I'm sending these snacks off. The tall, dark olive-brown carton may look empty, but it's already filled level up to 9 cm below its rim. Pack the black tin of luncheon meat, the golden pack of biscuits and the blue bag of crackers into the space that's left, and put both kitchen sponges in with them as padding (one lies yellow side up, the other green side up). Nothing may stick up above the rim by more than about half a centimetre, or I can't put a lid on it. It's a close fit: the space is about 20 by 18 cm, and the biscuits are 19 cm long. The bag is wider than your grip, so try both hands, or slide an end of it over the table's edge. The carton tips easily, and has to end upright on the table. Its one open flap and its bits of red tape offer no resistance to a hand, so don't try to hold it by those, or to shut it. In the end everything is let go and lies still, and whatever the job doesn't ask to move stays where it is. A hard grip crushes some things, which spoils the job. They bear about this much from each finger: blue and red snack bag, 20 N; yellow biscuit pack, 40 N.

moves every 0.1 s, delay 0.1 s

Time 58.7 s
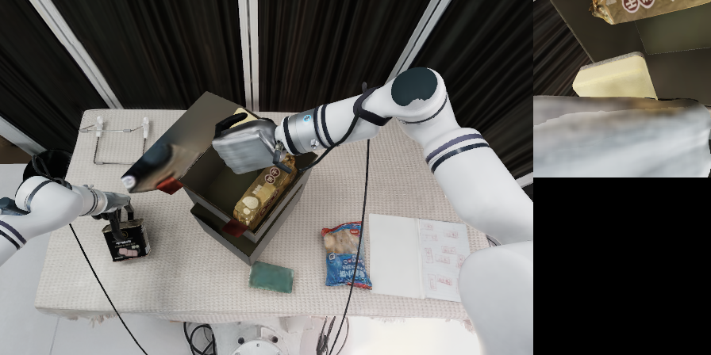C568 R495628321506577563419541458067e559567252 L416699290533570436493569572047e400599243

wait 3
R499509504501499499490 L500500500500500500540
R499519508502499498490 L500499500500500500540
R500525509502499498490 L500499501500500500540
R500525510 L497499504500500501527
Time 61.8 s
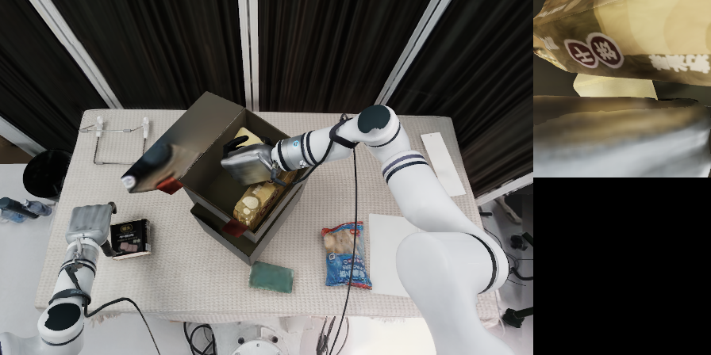C568 R495655327506574567422545457066e556587258 L410693289515599497483505598095e386610219

L498499501
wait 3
R500499500500500500531 L505504495500499504500
R500499499500500500531 L511507491500499508500
R500499499500500500518 L518513493500500507500
R501499496500499499505 L514514498500499505500
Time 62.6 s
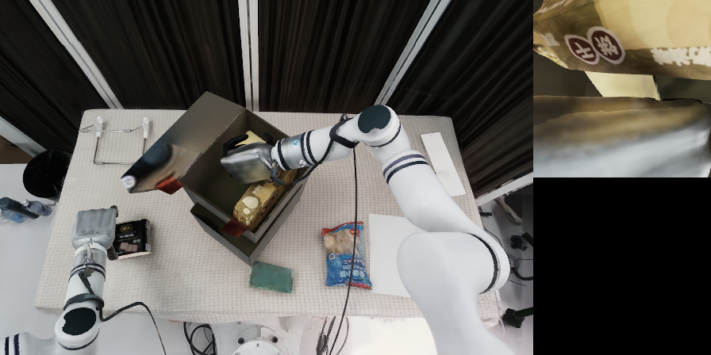C568 R495654327506574567422545457084e556586258 L413697286505600497481504598095e389616222

R500499497 L509510499500499503500
L507508500500500502500
R501501499 L504510501
R501501498 L505510501500500502500
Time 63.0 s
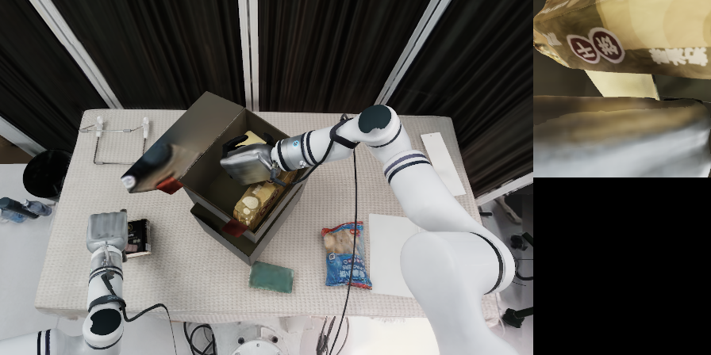C568 R495654327506574567422545457084e556585258 L415701286502600497480504598095e393622224

L505508501
L505506501
L503506501
L503506502
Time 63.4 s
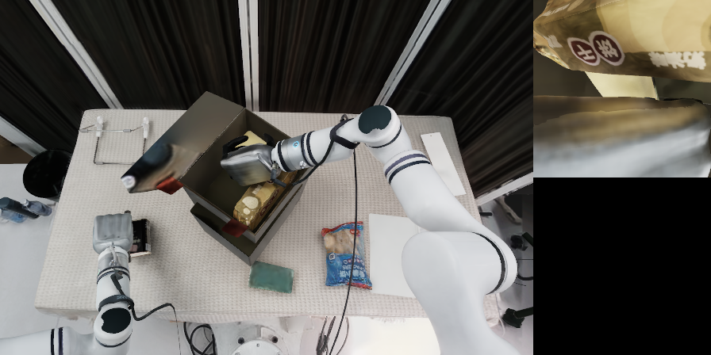C568 R495654327506574567422546457084e556585258 L416704286501600497479503598095e395625225

L504507501
L503504501
L503502501
L502500501
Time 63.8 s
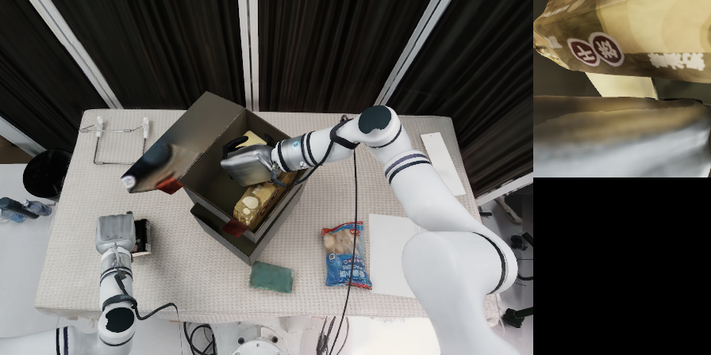C568 R495654327506574567422546457084e556585258 L416706286501600497479503598095e396626225

L503500501
L503500501
L502500501
hold
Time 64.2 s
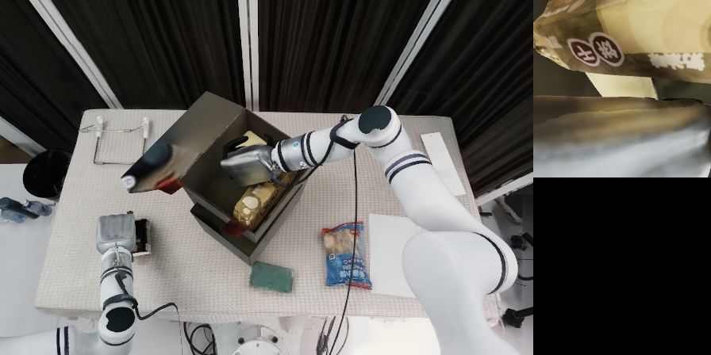C568 R495654327506574567422546457084e556585258 L417706287501600497480503598095e396626225

hold
R500496500 L501500500500500501460
R499492499 L501500500500500501460
R498481498 L500500500500500500468
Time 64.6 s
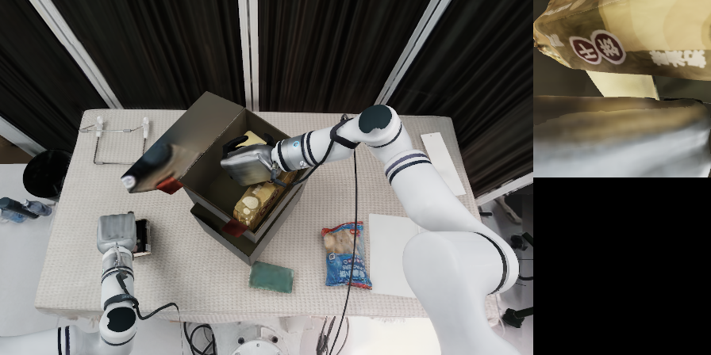C568 R495652326506574567422546457084e556581257 L417706287501600497480503598088e396626225

R498472497 L500500500500500500468
R499462495 L500500499500500500468
R500458492
R502455488499503499500
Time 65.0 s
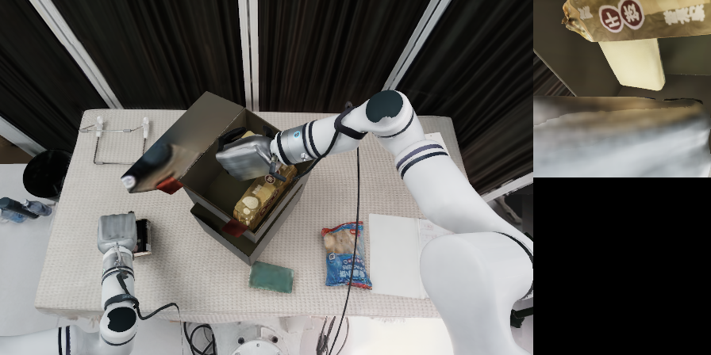C568 R494639324506574567422545457084e557572254 L417706287501600497480503598088e396626225

R505455485498506498500
R525468479497507497500 L499498500
R545483473496507496500 L499497500
R557495469493510495500 L499495501
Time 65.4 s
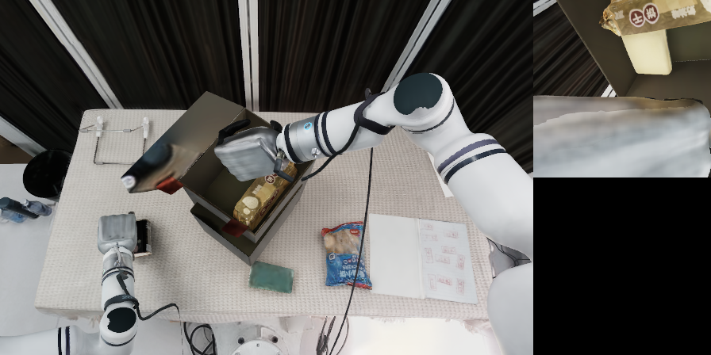C568 R503627315515577562421547461084e563557245 L417705286501600496480504598088e396626225

R558497469492511496500 L499494501
R559504470492513496500 L499493502
R560510471492514495500 L499494502
R555524474491515495500 L499495503
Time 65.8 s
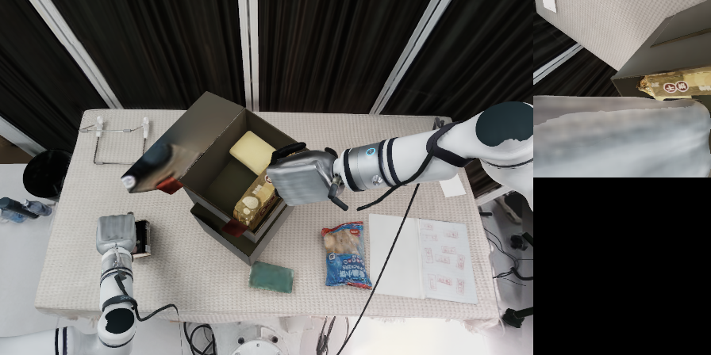C568 R527628302530582549418548470085e573547235 L417704286501600496480504598088e396625225

R550535479491517495500 L499497503
R546545482491518494500 L500497503
R542549484492518494500 L500497503
R539553485491518495500 L500497503
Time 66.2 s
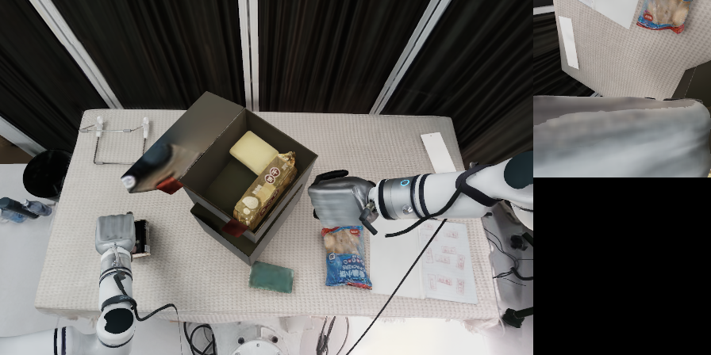C568 R546645295547583530416552484085e577547232 L417704286501600496480504598088e396625225

R537555485491517496500 L500498502
R534552486492516496500
R531549486492515497500
R524537489493512498500
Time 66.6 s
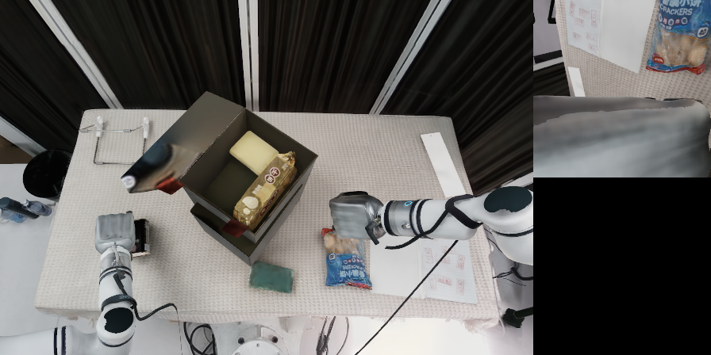C568 R561667290556582507417556498085e580553238 L417703286501600497480503598088e396625226

R519528490494511498500
R509514495497506499500
R504506498
hold
